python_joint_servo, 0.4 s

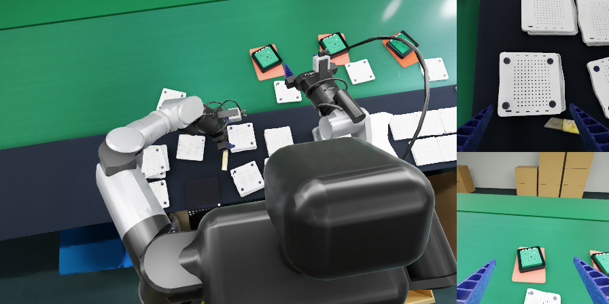R joints -10 -11 -3 -117 -18 45 -96, 535 -222 248, 95 15 -27, 16 -99 2, 103. L joints -73 41 -92 -67 -53 -42 -19, 383 33 50, -11 -57 -82, -99 3 11, 103. Camera 74 106 1022, 24 -5 -97, -17 -99 1
right.servo_j([-0.176, -0.191, -0.060, -2.043, -0.306, 0.783, -1.674])
right.gripper.move(0.103)
left.servo_j([-1.282, 0.721, -1.607, -1.169, -0.929, -0.731, -0.332])
left.gripper.move(0.103)

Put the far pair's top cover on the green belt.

left.servo_j([-1.257, 0.705, -1.594, -1.137, -0.923, -0.726, -0.299])
